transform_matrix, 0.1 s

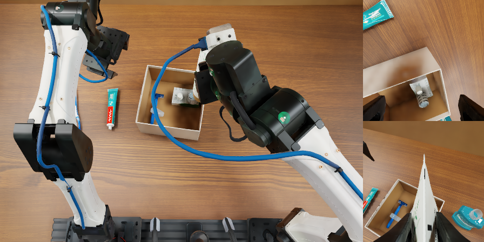R 334 -15 358, 73 26 -63, 33 -94 -2, 21. L 427 207 205, 17 -22 -96, 90 -36 25, 69. Camera 31 37 927, 30 0 -95, 1 -100 0
right matrix: 0.599 0.329 0.730 0.334 0.196 -0.944 0.265 -0.015 0.776 -0.016 -0.630 0.358; gripper: 0.021
left matrix: 0.405 0.898 0.174 0.427 0.904 -0.365 -0.222 0.207 -0.136 0.247 -0.959 0.205; gripper: 0.069

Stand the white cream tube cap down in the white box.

right matrix: 0.580 0.409 0.704 0.321 0.261 -0.912 0.315 0.027 0.771 0.001 -0.636 0.318; gripper: 0.010
left matrix: 0.405 0.897 0.174 0.427 0.904 -0.365 -0.222 0.207 -0.135 0.247 -0.959 0.205; gripper: 0.070
